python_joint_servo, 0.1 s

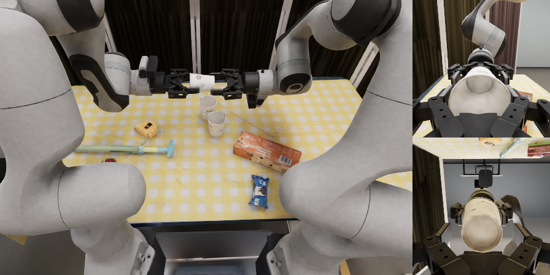R joints -19 26 21 -126 82 97 -14, 499 10 213, -5 100 0, -100 -5 1, 84. L joints 12 21 -4 -131 -85 90 106, 497 64 217, 6 -100 -3, -100 -6 0, 69. Camera -196 -2 739, 65 3 -76, 4 -100 -1
right.servo_j([-0.332, 0.461, 0.367, -2.194, 1.439, 1.685, -0.252])
right.gripper.move(0.084)
left.servo_j([0.213, 0.360, -0.069, -2.286, -1.477, 1.574, 1.858])
left.gripper.move(0.069)

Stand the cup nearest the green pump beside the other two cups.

right.servo_j([-0.368, 0.465, 0.334, -2.177, 1.378, 1.633, -0.240])
right.gripper.move(0.085)
left.servo_j([0.191, 0.310, -0.061, -2.306, -1.445, 1.659, 1.829])
